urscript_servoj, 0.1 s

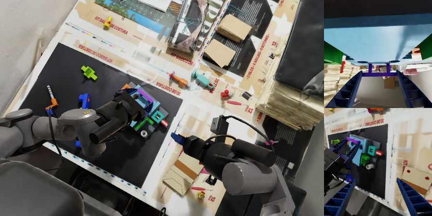R joints -53 -101 54 -120 -125 49 -69, 319 -200 178, 14 55 -82, 4 -83 -56, 87. L joints -30 20 -47 -123 -4 87 -135, 410 -3 88, 70 -20 -68, 27 96 0, 71. Camera 229 -168 971, 19 10 -98, 44 -90 0
servoj([-0.9212, -1.7603, 0.9376, -2.0888, -2.1895, 0.8610, -1.2122]) # right
rq_move(39) # right
servoj([-0.5267, 0.3454, -0.8205, -2.1523, -0.0747, 1.5225, -2.3479]) # left
rq_move(77) # left

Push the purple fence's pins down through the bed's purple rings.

rq_move(41) # right
servoj([-0.5256, 0.3434, -0.8185, -2.1466, -0.0670, 1.5237, -2.3454]) # left
rq_move(109) # left
